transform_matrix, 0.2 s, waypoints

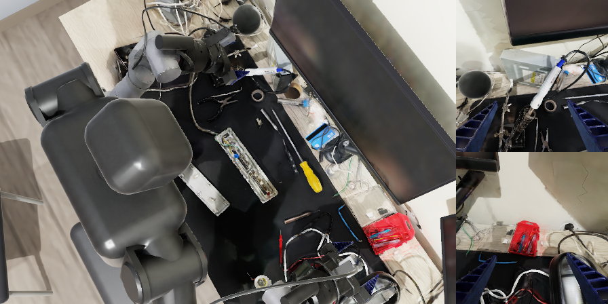R 419 -450 170, 91 -3 -42, 3 -99 13, 103. L 437 212 212, 80 -14 -58, -15 -99 4, 103. Camera 92 -287 1471, 13 21 -97, 85 -52 0
right matrix: 0.416 0.029 0.909 0.419 0.131 -0.991 -0.029 -0.450 0.900 0.131 -0.416 0.170; gripper: 0.103
left matrix: 0.581 -0.153 0.800 0.437 -0.061 -0.988 -0.145 0.212 0.812 0.035 -0.583 0.212; gripper: 0.103

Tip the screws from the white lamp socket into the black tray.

right matrix: 0.392 0.033 0.919 0.348 0.182 -0.982 -0.043 -0.489 0.902 0.184 -0.391 0.130
